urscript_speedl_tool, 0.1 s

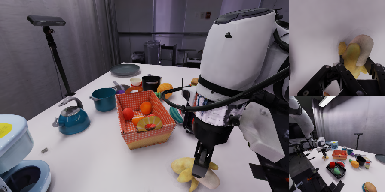R 139 339 233, 0 100 0, -49 0 -87, 46. Camera 401, -1 48 88, 100 1 0

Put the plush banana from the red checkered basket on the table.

speedl(in_tool([0.000, 0.000, 0.000, 0.00, 0.00, 0.00]), a=5)
rq_move(8)
